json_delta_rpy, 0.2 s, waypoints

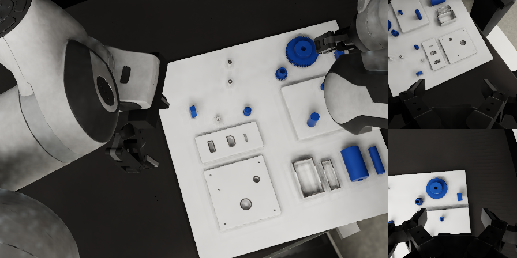R 448 -387 145, 28 -9 -95, -24 -97 2, 85. L 418 -22 211, -26 -33 -91, -83 55 4, 85. Camera 168 33 1017, 28 -13 -95, -42 -91 0

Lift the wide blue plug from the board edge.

{"right": {"position": {"x": -3.2, "y": 0.8, "z": -41.7}, "rotation": {"roll": -5.1, "pitch": -7.0, "yaw": 4.5}}, "left": {"position": {"x": 32.6, "y": -68.6, "z": -32.7}, "rotation": {"roll": -6.4, "pitch": 2.6, "yaw": -8.5}}}
